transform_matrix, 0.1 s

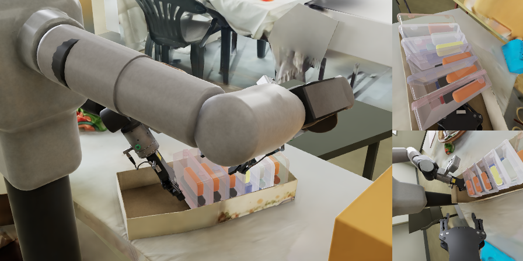R 284 -252 219, -28 67 -69, 65 -40 -65, 70. L 300 -98 27, 28 -47 -84, -61 -76 23, 0. Camera -326 -899 818, 55 66 -51, 76 -64 0
right matrix: 0.706 0.649 -0.284 0.284 0.632 -0.396 0.666 -0.252 0.320 -0.650 -0.690 0.219; gripper: 0.070
left matrix: 0.744 -0.606 0.280 0.300 -0.445 -0.763 -0.470 -0.098 0.498 0.225 -0.837 0.027; gripper: 0.000

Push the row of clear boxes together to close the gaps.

right matrix: 0.706 0.648 -0.284 0.284 0.632 -0.397 0.666 -0.252 0.319 -0.650 -0.690 0.219
left matrix: 0.744 -0.606 0.281 0.301 -0.445 -0.763 -0.469 -0.098 0.499 0.225 -0.837 0.027
